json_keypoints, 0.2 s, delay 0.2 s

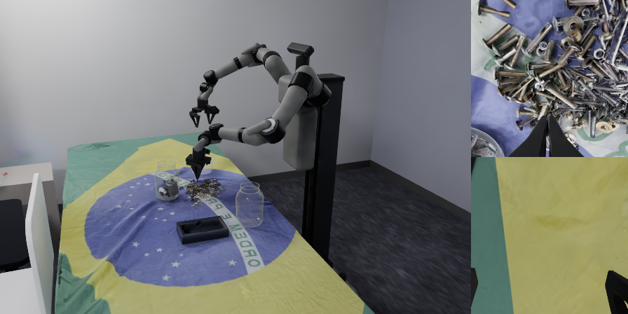R 306 -475 190, 0 -1 -100, 91 42 -1, 89. L 454 -60 68, 6 -6 -100, -82 56 -8, 2. Camera 918 1697 822, -32 -88 -34, -94 34 0
{"right": {"points": [306.2, -473.6, 310.3, 256.1, -497.7, 190.7, 355.1, -451.4, 189.9]}, "left": {"points": [447.8, -53.2, 188.0, 445.5, -54.3, 67.5, 463.5, -66.6, 69.3]}}

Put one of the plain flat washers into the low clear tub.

{"right": {"points": [306.0, -473.6, 310.0, 255.9, -497.7, 190.4, 354.9, -451.3, 189.6]}, "left": {"points": [406.7, -144.9, 205.5, 413.2, -153.1, 85.5, 429.3, -166.1, 89.0]}}
